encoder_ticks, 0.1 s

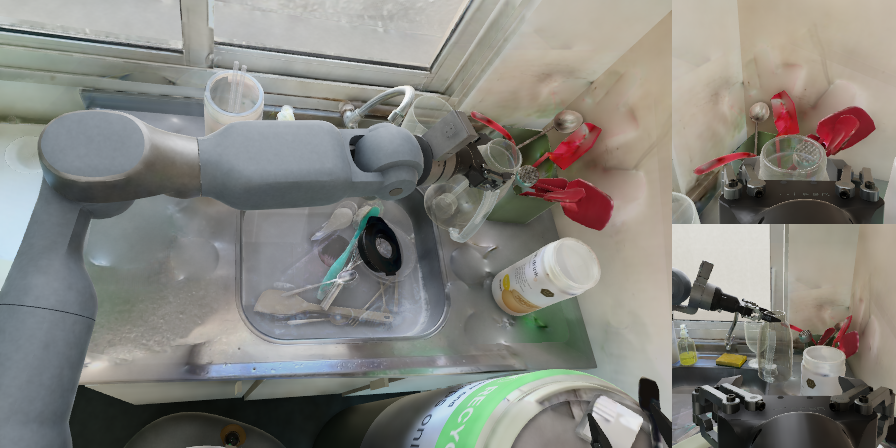R joints -121 54 121 120 65 -35 -55, 299 -452 278, 89 37 -26, 38 -92 0, 103. L joints 145 79 -117 -74 -99 18 -12, 676 -264 232, 58 -74 -35, -79 -62 0, 69. Camera 128 53 834, 46 -10 -88, 26 -94 24
668,2662,3424,3414,2792,1655,1417,103,3695,2949,722,1202,922,2255,1910,69

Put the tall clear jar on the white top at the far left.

668,2662,3424,3414,2792,1655,1417,103,3695,2948,721,1202,923,2253,1910,28
